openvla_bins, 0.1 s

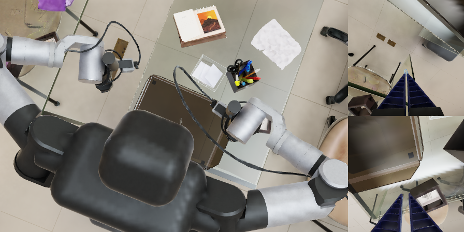R 226 37 1332, 1 7 100, 59 -80 4, 15. L -239 -130 1349, 1 9 100, 20 98 -9, 5. Camera 1408, -1 -8 -100

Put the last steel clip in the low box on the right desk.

108 130 128 127 129 147 37 109 117 129 129 128 122 6
